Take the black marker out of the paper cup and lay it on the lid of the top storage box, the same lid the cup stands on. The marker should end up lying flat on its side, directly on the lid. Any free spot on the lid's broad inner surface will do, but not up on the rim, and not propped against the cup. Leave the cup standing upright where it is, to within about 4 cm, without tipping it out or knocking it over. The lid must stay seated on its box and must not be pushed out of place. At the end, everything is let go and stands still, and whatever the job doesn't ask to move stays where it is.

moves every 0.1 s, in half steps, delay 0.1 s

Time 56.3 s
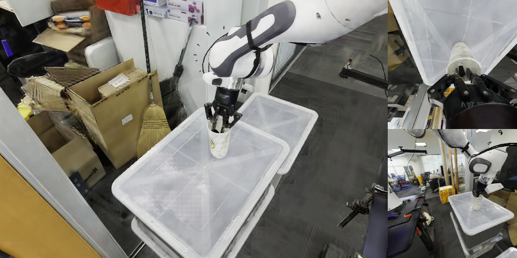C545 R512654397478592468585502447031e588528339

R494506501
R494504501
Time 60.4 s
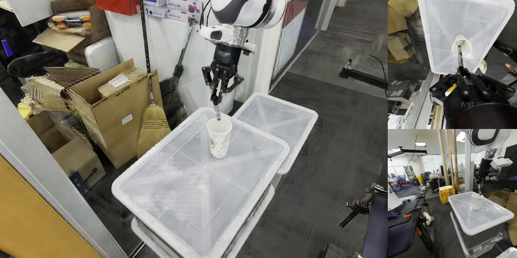C545 R511619400478593470585503447020e593510333

R501496496
R498500496
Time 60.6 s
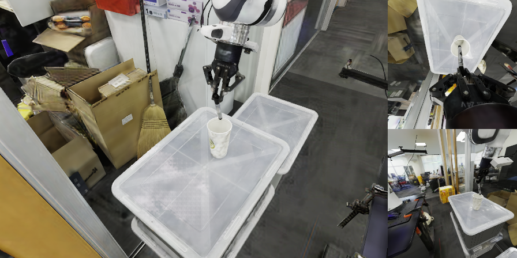C545 R512618400478593469585502447020e594510332

R497502498
hold
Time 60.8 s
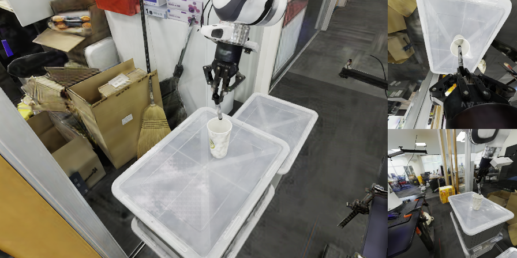C545 R512618399478593469585502447020e594510332

hold
hold
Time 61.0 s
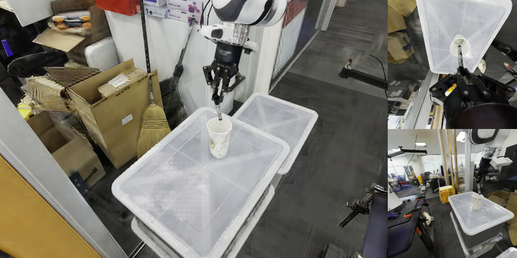C545 R512618399478592469585502447020e594510332

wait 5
R505498482508502496490
R513494460517502490490
R523494433527502482490
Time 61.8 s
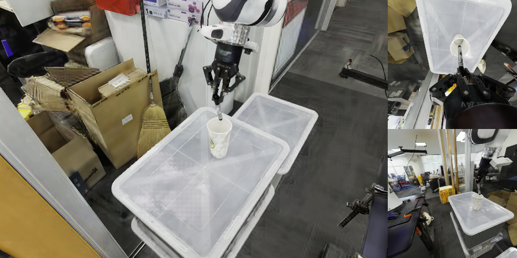C545 R512618399479593470585502447020e594509332

R529488410534502480490
R531486417530502482490
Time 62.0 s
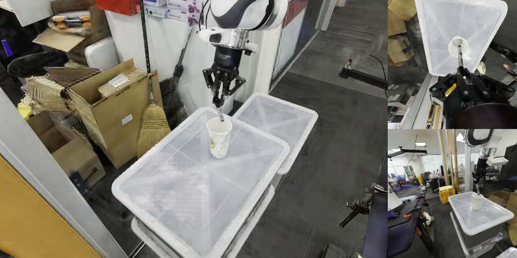C545 R512619395483595475585502447020e594505328

R540492416533504481490
R549502420534504480490
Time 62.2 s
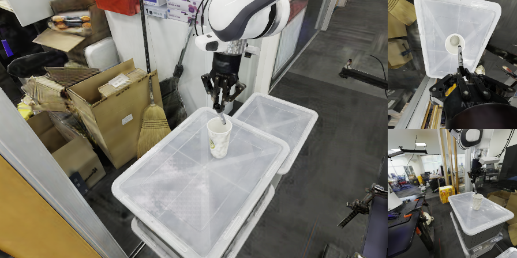C545 R513618388488598482585501448020e593500322

R547508433530504482490
R543524432531504483490
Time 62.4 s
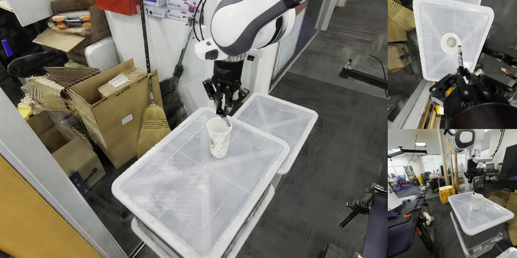C545 R515619382494599490585500447020e594495316

R538538439534504483490
R533538453530504485490
